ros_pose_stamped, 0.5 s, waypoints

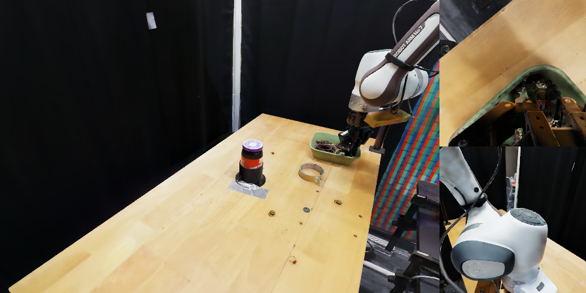R 428 -190 52, -3 0 -100, 56 83 -1, 20. Camera 357 658 484, 55 -67 -50, -78 -63 -1
pose: {position: {x: 0.4280, y: -0.1904, z: 0.0519}, orientation: {x: -0.291, y: -0.957, z: 0.003, w: 0.014}}
gripper: {position: 0.0204}

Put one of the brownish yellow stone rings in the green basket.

pose: {position: {x: 0.4395, y: -0.1974, z: 0.0493}, orientation: {x: -0.297, y: -0.955, z: 0.000, w: 0.000}}
gripper: {position: 0.0000}
